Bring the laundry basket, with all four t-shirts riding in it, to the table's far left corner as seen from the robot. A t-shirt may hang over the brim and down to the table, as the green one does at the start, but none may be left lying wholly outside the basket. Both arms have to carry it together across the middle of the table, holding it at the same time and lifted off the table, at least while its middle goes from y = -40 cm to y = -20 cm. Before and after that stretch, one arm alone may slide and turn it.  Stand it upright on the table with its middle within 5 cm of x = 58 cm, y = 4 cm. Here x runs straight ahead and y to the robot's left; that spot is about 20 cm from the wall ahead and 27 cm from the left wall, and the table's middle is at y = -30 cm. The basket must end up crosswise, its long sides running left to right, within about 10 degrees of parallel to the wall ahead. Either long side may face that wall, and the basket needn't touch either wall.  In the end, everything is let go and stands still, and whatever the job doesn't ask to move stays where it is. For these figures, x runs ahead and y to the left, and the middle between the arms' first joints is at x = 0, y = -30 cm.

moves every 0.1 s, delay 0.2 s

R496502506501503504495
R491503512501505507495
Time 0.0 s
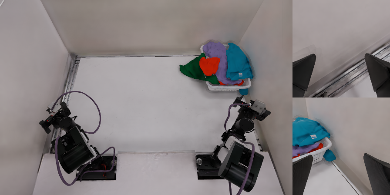C560 R636691355557475578579492440094 L372703341414498550549516586095

R485506521503510514487
R486504525504516518490
R490500527507521521484
R495496524509525523490
R498499519509527524484
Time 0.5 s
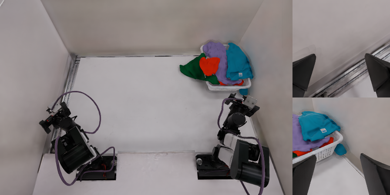C560 R627696363560485578579499439080 L372703341414498550549516586095

R497499517510527525490
R496504517508526525483
R494510517507525525490
R494513515505524525484
R493516513505523525490
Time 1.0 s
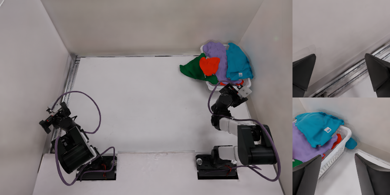C560 R621697374579499561560523423058 L372703341414498550549516586095

R494518510504522525486
R494520507503522524492
R497518500500517517494
R498517496500516515500
R499515493500515513500
